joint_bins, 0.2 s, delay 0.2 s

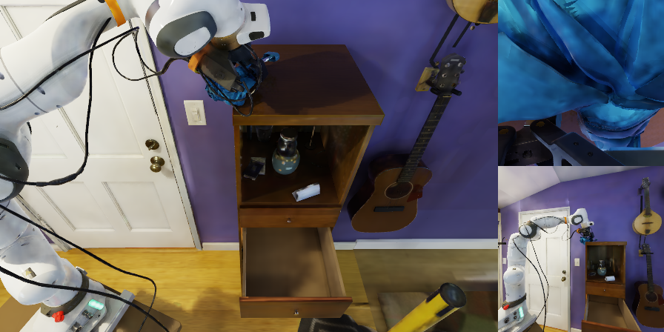R joints -19 5 -21 -75 24 106 -20, 349 575 27, -1 56 -83, -94 28 20, 87. Camera 624 -75 401, -26 64 -72, 92 38 0

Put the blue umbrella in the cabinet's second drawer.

128 128 128 128 128 128 128 127
